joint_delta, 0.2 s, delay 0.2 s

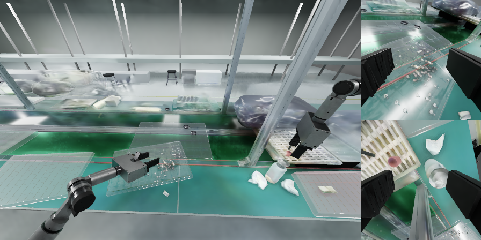R joints 73 34 -70 -62 131 73 132, 686 -534 206, 2 1 -100, -85 52 -1, 72. L joints 46 92 -80 -107 -11 51 -6, 695 144 125, 67 -63 -39, -61 -77 18, 72. Base. Camera 292 -1 639, 82 0 -57, 0 -100 0

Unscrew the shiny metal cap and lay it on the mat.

R555496486456490507530500 L500500500500500500500499 B500500500
